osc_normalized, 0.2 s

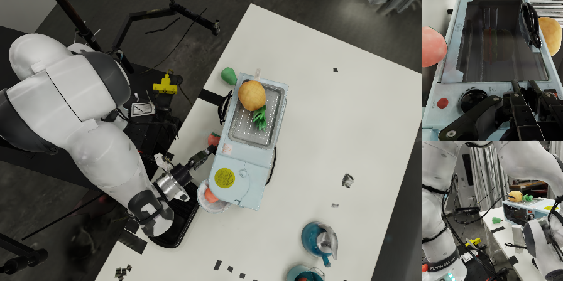R 452 -26 143, 54 84 4, -2 -3 100, 15. Camera 497 -180 947, -7 22 -97, 96 29 0

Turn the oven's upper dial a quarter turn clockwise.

[0.000, 0.000, 0.000, 0.003, 0.003, -0.001, 1.00]
